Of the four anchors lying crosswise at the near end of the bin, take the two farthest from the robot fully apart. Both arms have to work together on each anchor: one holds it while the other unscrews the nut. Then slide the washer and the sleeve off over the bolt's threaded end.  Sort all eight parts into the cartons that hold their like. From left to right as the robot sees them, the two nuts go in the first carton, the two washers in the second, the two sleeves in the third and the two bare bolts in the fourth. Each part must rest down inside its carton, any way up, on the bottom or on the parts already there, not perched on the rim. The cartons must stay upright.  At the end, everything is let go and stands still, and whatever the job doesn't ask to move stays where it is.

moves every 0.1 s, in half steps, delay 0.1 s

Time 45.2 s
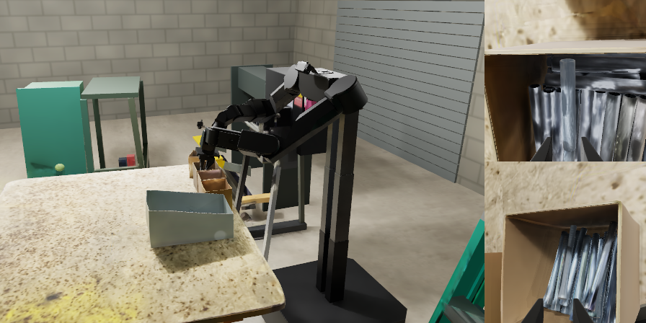C519 R455669769450575457512555583019e527630846 L456677721477597512595519526018e527631667

R510392519499498508500e502464524 L512416447497502509500
R509378518499500510500e500460523 L513426428501504509500
R506398508498500512500 L514452395502502507526e525474399
R505420504499496510500 L508466374501498509526e532462386
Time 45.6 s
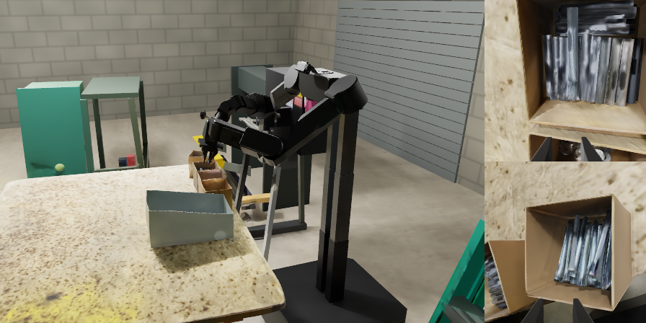C519 R459656772451576458513555583019e527626849 L460664710475596513594521526024e530629655

R502454505500498506500 L509480355491498507515
R497468503500498506500 L515490372496500505500
R495474502 L515494391
R495476502 L511492389500500506500e540458423
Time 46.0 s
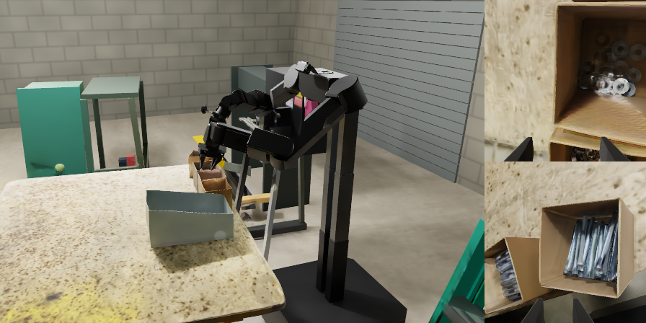C519 R460651772451576457512555583019e527623850 L462662679472596509593525526044e538622634

R493476502 L507488377498498506500e542450424
R493476502 L513490360492500506500
R496480501 L512498371496498505500
R499490502 L512502371
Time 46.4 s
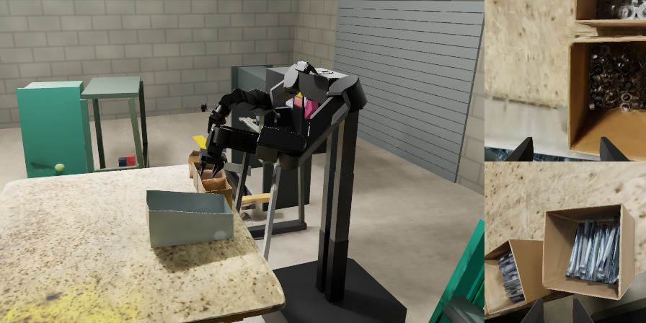C519 R459649772450575457511555583019e527622850 L464661658468594508592530524044e545615622

R500494500 L509508372499494502500
L505514377499492504500
L511530398
L510536410
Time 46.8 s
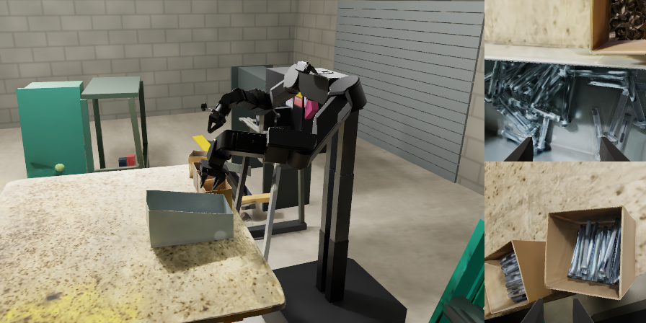C519 R459648773449574457510555583019e527622851 L465664634465594506591532525044e552611615

L507544432502498494500
L509556446501498490500
L505570474501500485500
L504578495502500482500
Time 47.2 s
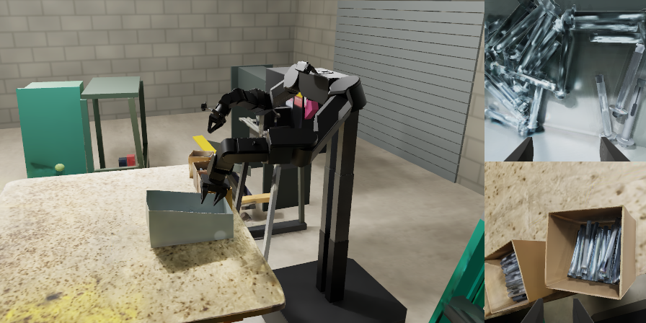C519 R459648773449574457510555583019e527622851 L467673619468595507592529526044e551608614

L493576519506502483500
L490568522505502487500
L495552507501500490500
L501542504500500494500
